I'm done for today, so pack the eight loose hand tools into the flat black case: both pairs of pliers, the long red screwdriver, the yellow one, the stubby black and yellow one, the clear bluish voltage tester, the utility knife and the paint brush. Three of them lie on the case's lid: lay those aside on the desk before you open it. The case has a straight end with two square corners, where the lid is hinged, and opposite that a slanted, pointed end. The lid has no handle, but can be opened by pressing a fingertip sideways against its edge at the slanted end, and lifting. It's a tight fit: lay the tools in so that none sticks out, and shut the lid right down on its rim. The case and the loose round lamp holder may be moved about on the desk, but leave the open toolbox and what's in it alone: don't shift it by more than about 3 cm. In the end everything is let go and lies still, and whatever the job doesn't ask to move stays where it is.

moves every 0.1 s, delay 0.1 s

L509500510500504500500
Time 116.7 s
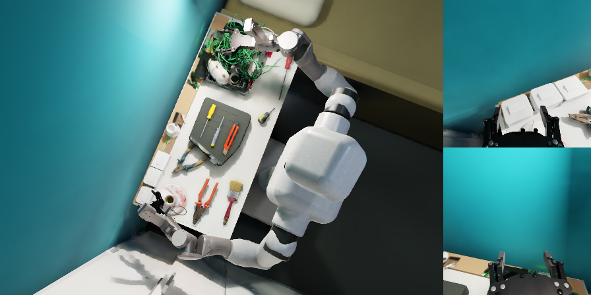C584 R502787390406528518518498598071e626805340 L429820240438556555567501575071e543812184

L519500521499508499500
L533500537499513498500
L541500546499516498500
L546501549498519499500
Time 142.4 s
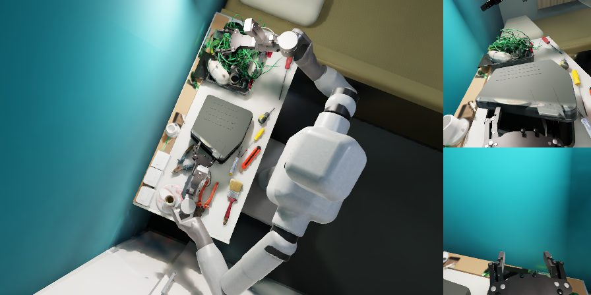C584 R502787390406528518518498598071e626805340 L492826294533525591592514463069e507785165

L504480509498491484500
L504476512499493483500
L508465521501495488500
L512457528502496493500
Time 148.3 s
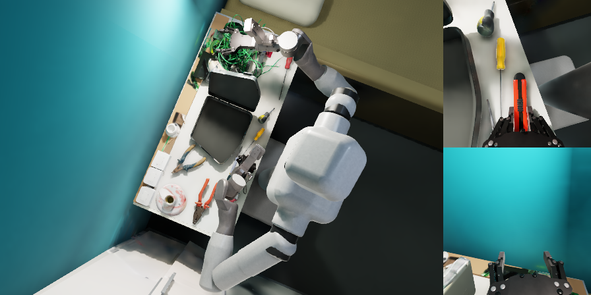C584 R502787390406528518518498598071e626805340 L537848282536582544578500437023e498783173

L501500500500500500477
L501500500500500500477
L500488501
L499476502
L497468505
L496469505
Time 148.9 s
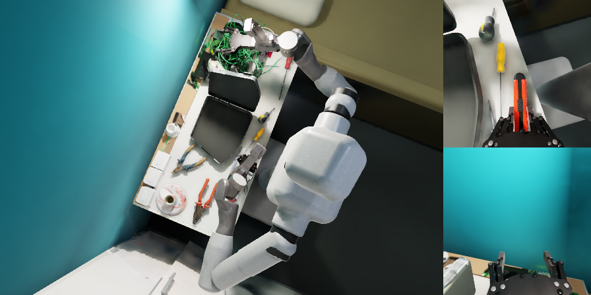C584 R502787390406528518518498598071e626805340 L538843282536582544578499437023e497782173

L497481504
L498492503
hold
hold
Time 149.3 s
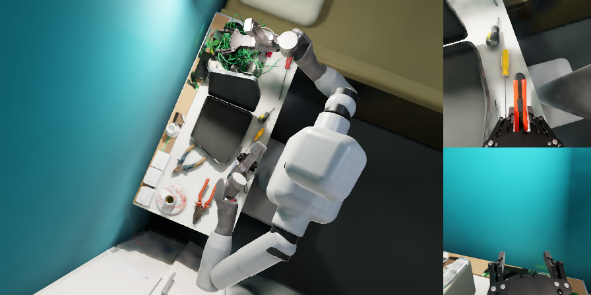C584 R502787390406528518518498598071e626805340 L537837283536582544578500437023e496781174

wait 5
L488499507500495500490
L477499514500490500490
L459499524501483500490
L450498529501479500490
L443498532500477500490
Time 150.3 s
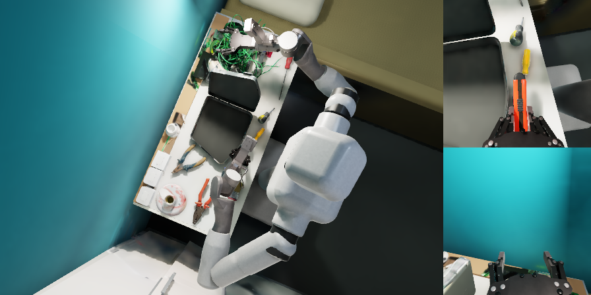C584 R502787390406528518518498598071e626805340 L526836290528582550587500452023e497784177

L445497533500477500490
L451498530501480500490
L460498525501483499490
L471505517500487499490
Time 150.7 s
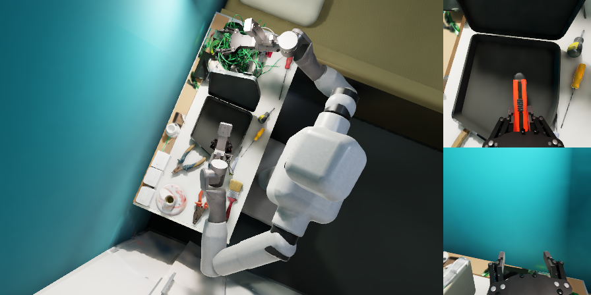C584 R502787390406528518518498598071e626805340 L505834302512582556598500479023e499792185

L481509512500491500490
L493521504500495500490
L499529500e503501495
L502529497e500498495
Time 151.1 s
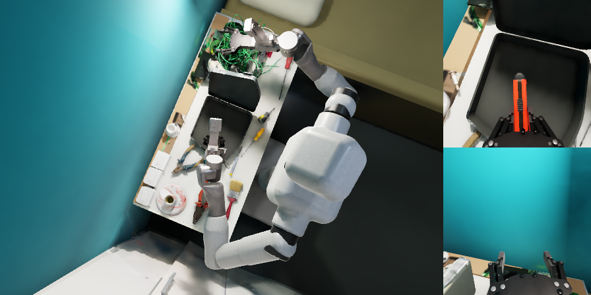C584 R502787390406528518518498598071e626805340 L498839307505581558600501490023e501796189

L500523496
L499512499
L500506498
L499502499499500500514
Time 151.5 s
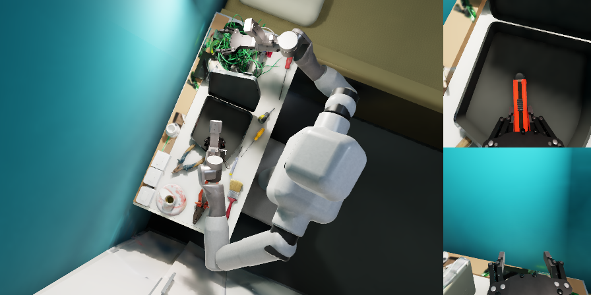C584 R502787390406528518518498598071e626805340 L499846306505581558600500491023e502796188

L500502499500500500508
L500502499500500500506
L500502499
hold
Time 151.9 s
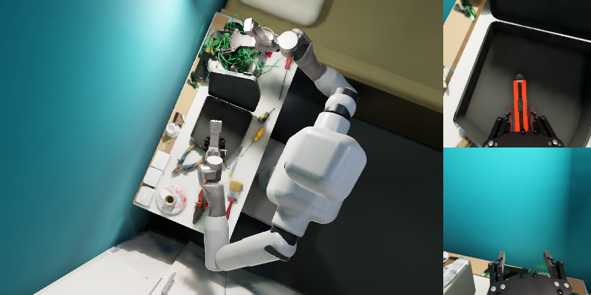C584 R502787390406528518518498598071e626805340 L499846306506581558600500490031e502796188

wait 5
L500491499
L500482498
L500473499
L500470499
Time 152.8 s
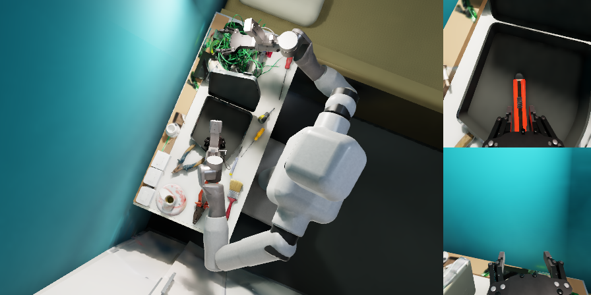C584 R502787390406528518518498598071e626805340 L499842305506582557600500491031e501795188

L500474500
L500480501e489490501
L501490501e491491500
L498496500
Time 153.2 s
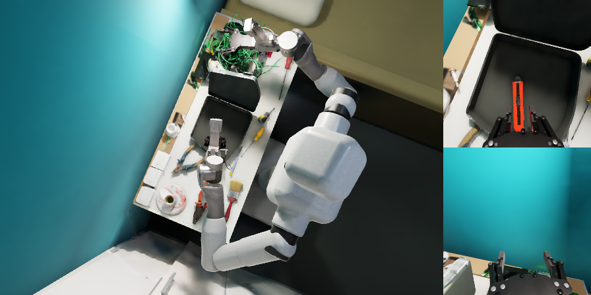C584 R502787390406528518518498598071e626805340 L499834305506582557600499491031e499793188

hold
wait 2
L502499499e501500499
L504499498501501499500e503502496
L508498496503503497500e508504492
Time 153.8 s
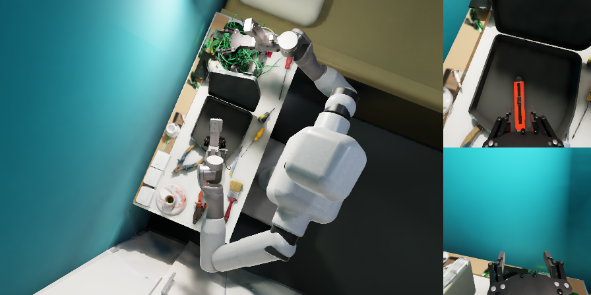C584 R502787390406528518518498598071e626805340 L499833304506582558600500490031e498792187

L511497493504504496500e513506487
L514497488503504496500e516508484
L516497484503505496500e519508482
L517498480503506497500e521507479
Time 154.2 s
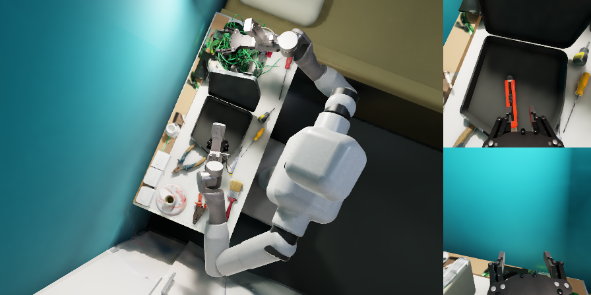C584 R502787390406528518518498598071e626805340 L504832301513579561599496484031e503794182

L518501475501507497500e523505478
L519503471499508498500e523504478
L518504468497508498500e523502478
L517505465496507499500e522500479
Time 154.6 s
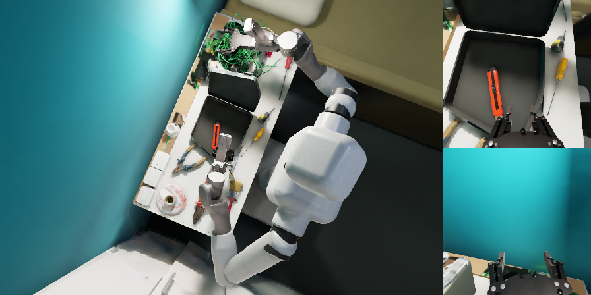C584 R502787390406528518518498598071e626805340 L511832291522578559596494473031e511796174

L515506465495507500500e521498480
L514507466494507500500e518497482
L511506471495505499500e515497486
L508505477496504499500e512497489
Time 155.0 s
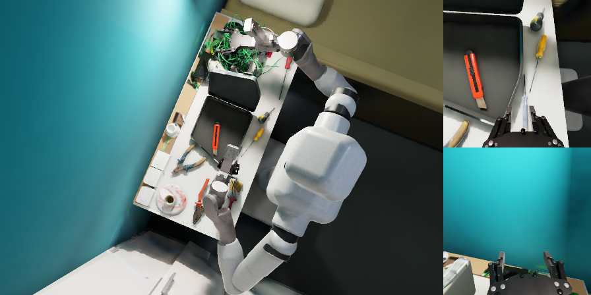C584 R502787390406528518518498598071e626805340 L517835277528582550593491463031e518796167

L505503485497502500500e507498493
L502501494e503499497
hold
hold
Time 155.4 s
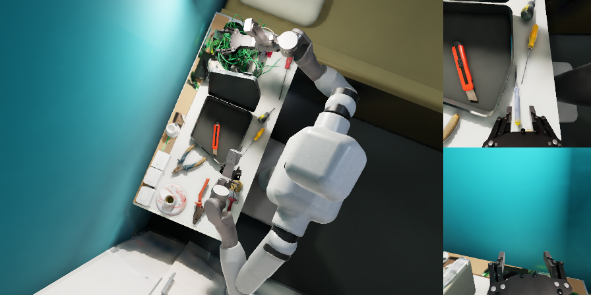C584 R502787390406528518518498598071e626805340 L519836272529583547591490461031e521795164

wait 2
L501511504502500505495
L502522508504499509495
L509524506503500505500
L509522502501500502500e506498495
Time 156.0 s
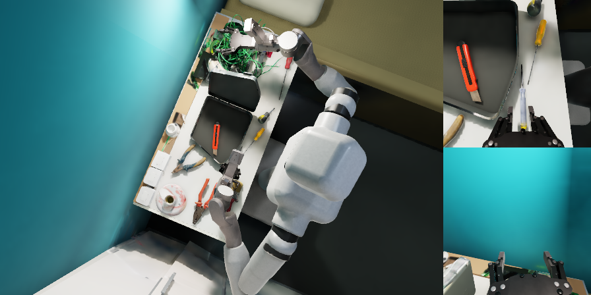C584 R502787390406528518518498598071e626805340 L518841274522584550592499462026e524796163

L503519501e500497497
L503518499
L501510500500501499473
L502504500500500499473
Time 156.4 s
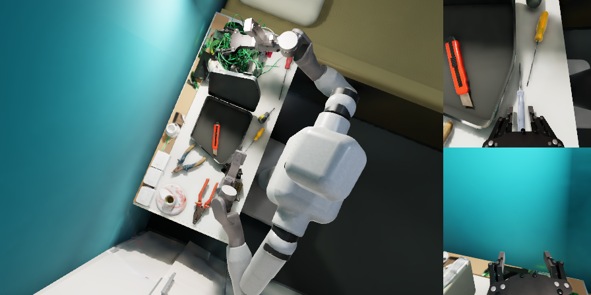C584 R502787390406528518518498598071e626805340 L519848275520584550592501462021e526796162

L500501501500500500485
L500500501500500500488
L500500501500500500488
L501500501500500500488
L501489502
L501476503
